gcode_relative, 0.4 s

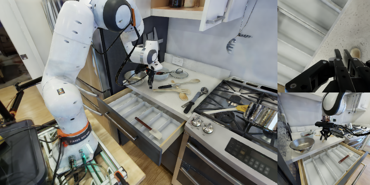R 587 116 66, -1 -3 -100, 82 58 -3, 10. Camera -41 -505 637, 52 63 -58, 76 -64 -2

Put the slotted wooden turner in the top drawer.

G91 G1 X39.9 Y-24.8 Z8.1 A0.6 B-0.3 C2.9 S30.8
